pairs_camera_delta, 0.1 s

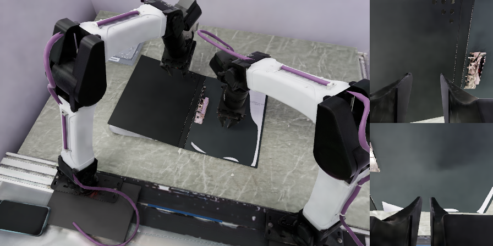R 129 -2 744, 4 33 94, 96 26 -13, 13. L -23 -167 787, 11 17 98, 96 25 -15, 39. Camera 717, 0 -47 -88

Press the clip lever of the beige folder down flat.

R: position x=+38 y=-3 z=+7 rotation rx=+1.4 ry=-4.4 rz=+1.6 grip=-2 | L: position x=+28 y=+4 z=+5 rotation rx=-0.2 ry=-1.7 rz=-0.7 grip=+1
